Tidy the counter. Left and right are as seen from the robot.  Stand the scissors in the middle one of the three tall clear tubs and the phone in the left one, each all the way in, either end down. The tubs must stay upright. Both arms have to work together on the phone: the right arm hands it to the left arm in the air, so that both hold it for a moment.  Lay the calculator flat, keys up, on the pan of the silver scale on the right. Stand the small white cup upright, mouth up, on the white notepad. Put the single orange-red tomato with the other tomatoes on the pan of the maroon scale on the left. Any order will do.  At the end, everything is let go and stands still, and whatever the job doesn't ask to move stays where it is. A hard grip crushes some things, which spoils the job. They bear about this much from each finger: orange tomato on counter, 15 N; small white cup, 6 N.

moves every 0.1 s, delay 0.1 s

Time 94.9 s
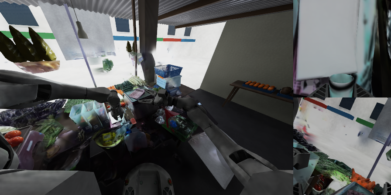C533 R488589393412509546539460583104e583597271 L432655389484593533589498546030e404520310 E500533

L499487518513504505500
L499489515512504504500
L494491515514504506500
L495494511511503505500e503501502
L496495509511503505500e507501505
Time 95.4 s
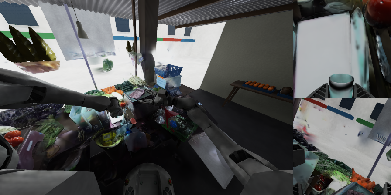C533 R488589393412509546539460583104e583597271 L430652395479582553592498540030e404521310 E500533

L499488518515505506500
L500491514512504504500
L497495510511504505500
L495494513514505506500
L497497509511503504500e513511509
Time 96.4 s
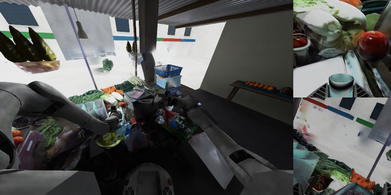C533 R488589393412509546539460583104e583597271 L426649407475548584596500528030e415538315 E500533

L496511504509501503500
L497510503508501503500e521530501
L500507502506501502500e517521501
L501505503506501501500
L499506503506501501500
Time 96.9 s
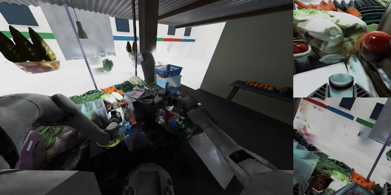C533 R488589393412509546539460583104e583597271 L423653408474536590596500527030e422551315 E500533

L500506503506501501500
L501505503505501501500
L502505502505502501500
L502504502505502501500
L501504501505501501500
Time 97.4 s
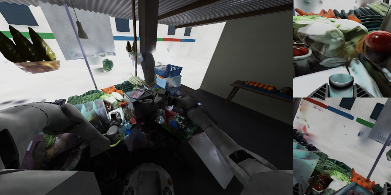C533 R488589393412509546539460583104e583597271 L422656410475527593596500526030e426560313 E500533

L502504502504501501500
L503505501
L502505500
L500504500e496508494
L500503500e495507494
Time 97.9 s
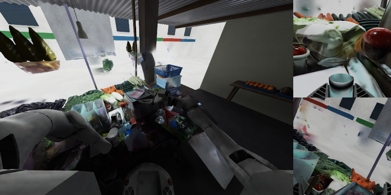C533 R488589393412509546539460583104e583597271 L423657411476523594597499525030e428566310 E500533

L496507497
L499506498
L501506500
L501505500
L500503499500500501522
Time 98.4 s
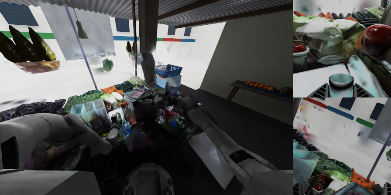C533 R488589393412509546539460583104e583597271 L422660410476523594597500525030e428568309 E500533

L500501500500500500522
L500501500500500500513
hold
hold
hold
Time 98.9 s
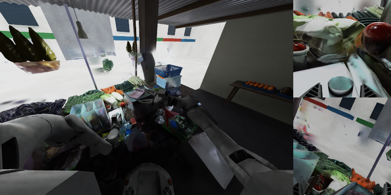C533 R488589393412509546539460583104e583597271 L422660410476523594597500525049e425564309 E500533

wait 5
L500486499496501499500
L501472498493502498500
L504460504490504497524
L505461508487506497524
L506466511485506497514
L506472512484506497500
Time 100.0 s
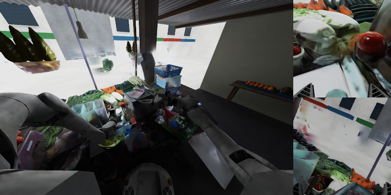C533 R488589393412509546539460583104e583597271 L425649409484545588598501518072e412539313 E500533

L509474512484507497500
L508475512484508498500
L507477513486511499500
L506478514488513499500
L500482516491515500500
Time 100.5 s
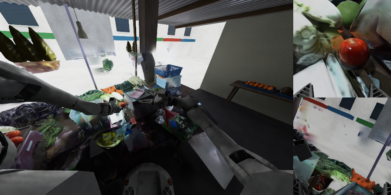C533 R488589393412509546539460583104e583597271 L429641413500569572600500500072e405514310 E500533

L498485517494517501500
L496489513497515502500
L496491511498512502500
L498495508498510501500
L498496507499509501500
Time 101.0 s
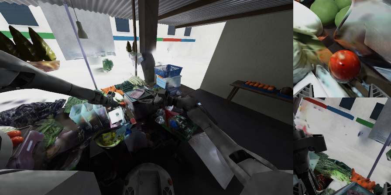C533 R488589393412509546539460583104e583597271 L429637419516574565597500476072e406507310 E500533

L498497506499508501500
L498498505499508501500
L498499504499507502500
L497499503499506502500
L499499503498507501500e502504502
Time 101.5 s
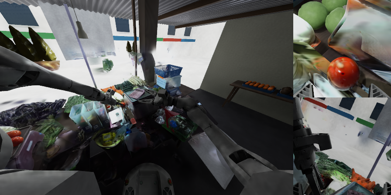C533 R488589393412509546539460583104e583597271 L429635422523575561593500464072e409507312 E500533

L498499503498507501500
L496501502499506501500
L498501503499506501500
L498500503499506501500
L498499503499506501500
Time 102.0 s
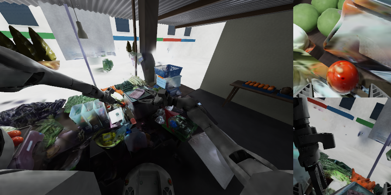C533 R488589393412509546539460583104e583597271 L428634424530577557589500454072e411509314 E500533

L499499503499507501500
L499499504498507501500
L499500503499505501500
hold
L500502499
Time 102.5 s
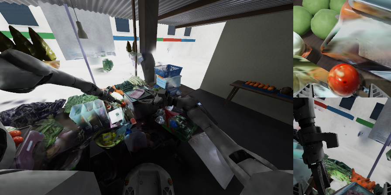C533 R488589393412509546539460583104e583597271 L428634425534578553585499447072e414512316 E500533

hold
hold
hold
hold
hold
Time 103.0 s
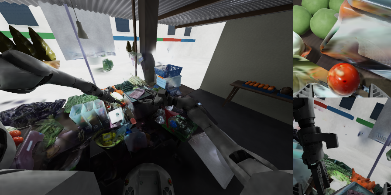C533 R488589393412509546539460583104e583597271 L428634425534578553584500447072e415513317 E500533

L502505502
L504510505
L506512507
L507512507
L506510505
L506511505
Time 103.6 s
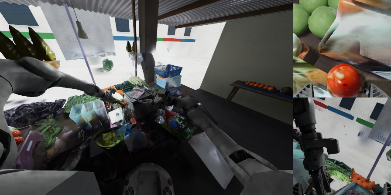C533 R488589393412509546539460583104e583597271 L430639428533578553584500446072e419518319 E500533

L507511507
L507512507
L507513506
L506511505
L505510505
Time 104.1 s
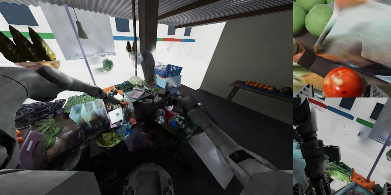C533 R488589393412509546539460583104e583597271 L432644431533578553584501446072e424525321 E500533

L505509506
L505510505
L504511504
L503507502499499500488
L501504499499499500488
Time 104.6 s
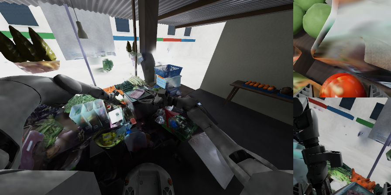C533 R488589393412509546539460583104e583597271 L434648434533578553584501446067e429532322 E500533

L500501500499499499493
hold
Le498498500
Le497496500
L496503497
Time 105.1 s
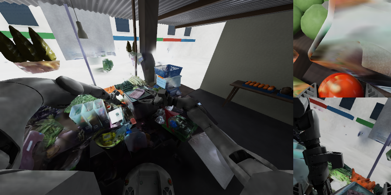C533 R488589393412509546539460583104e583597271 L435648434534578553584499446060e429533323 E500533

L499501499
L501499501501500500494
L501498501501500500494
hold
hold
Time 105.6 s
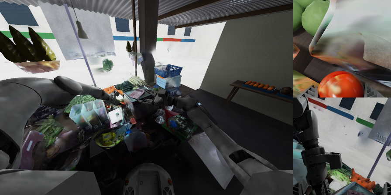C533 R488589393412509546539460583104e583597271 L434649433533578552584500446057e428533322 E500533

hold
hold
hold
hold
L498480495500499500500
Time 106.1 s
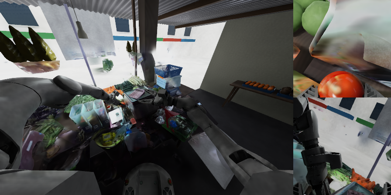C533 R488589393412509546539460583104e583597271 L434648434533578553584500446057e426528321 E500533

L495461490
L492448488499494500500e470436486
L490447487499489500500
L495447486498486499500
L493451484497484500500
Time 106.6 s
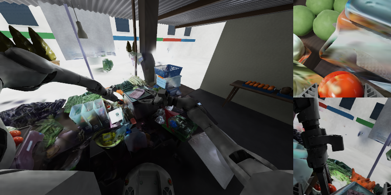C533 R488589393412509546539460583104e583597271 L431628427525580555591500458057e415506315 E500533

L492454482497484500500
L493455482497484500500
L493456482497483500500
L495455482497484500500
L494456481497484500500
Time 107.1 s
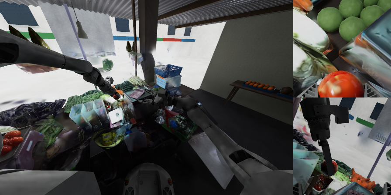C533 R488589393412509546539460583104e583597271 L427607418508583555599499487057e408489304 E500533

L494456481497484501500
L498473488498491500500
L502490496
L501501497
L501502497
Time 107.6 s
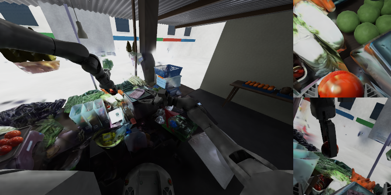C533 R488589393412509546539460583104e583597271 L425595414499584554600500501057e407482298 E500533

L501502497
L501501497
L501501498
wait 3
L468492503502494501500e493499493
L388474504506480503500e477500476
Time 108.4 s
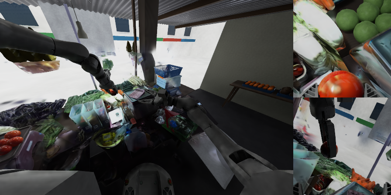C533 R488589393412509546539460583104e583597271 L421596414498584554600500504057e404482295 E500533

L308459488509465504500e461504457
L367468487507475503500e472504468
L372479465506474501500e473509465
L353495438504469499500e470517461
L403497456503480499500e480512473
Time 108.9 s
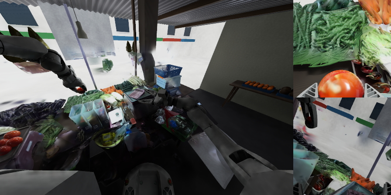C533 R488589393412509546539460583104e583597271 L343587398466579551584502554057e393485282 E500533

L454498476503490499500e489508484
L477500487501495500500e495504492
L488498495
L498497501
L498499500
